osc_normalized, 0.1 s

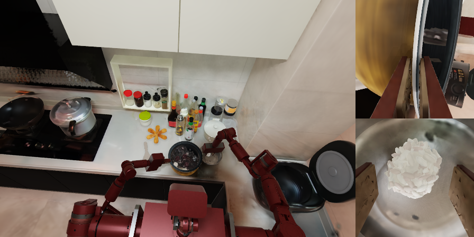R 577 -193 32, 7 10 -99, 20 -98 -8, 47. L 441 100 136, 38 -82 -42, 18 -38 91, 4. Camera -95 33 1224, 64 2 -77, 7 -100 3

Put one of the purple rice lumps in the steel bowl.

[-0.001, 0.001, 0.038, 0.000, 0.000, 0.000, -0.28, 0.000, 0.000, 0.000, 0.000, 0.000, 0.000, 1.00]
